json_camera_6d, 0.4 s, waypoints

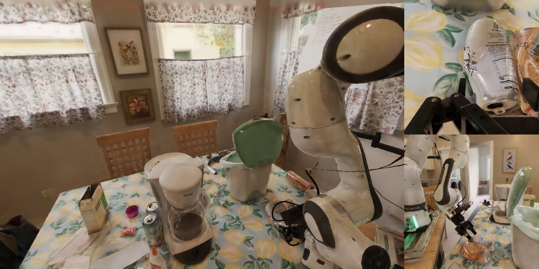R 349 362 683, -4 28 96, 94 -31 13, 70. Camera 662, -7 -93 -36
{"arm": {"position": [0.349, 0.362, 0.683], "rotation": [-0.334, -0.910, 0.247, 0.942, -0.310, 0.131], "gripper": 0.070}}

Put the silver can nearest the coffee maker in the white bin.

{"arm": {"position": [0.346, 0.380, 0.689], "rotation": [-0.336, -0.907, 0.253, 0.941, -0.311, 0.134], "gripper": 0.070}}
